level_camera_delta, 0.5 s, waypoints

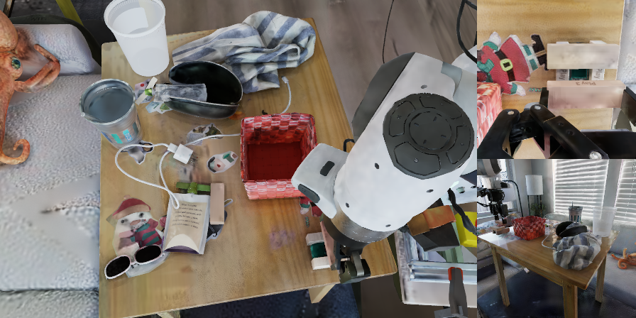R 143 600 151, -1 100 0, 12 0 -99, 74. Camera 660, -1 89 45, 100 1 0

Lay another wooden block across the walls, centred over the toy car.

R500514500500500500459
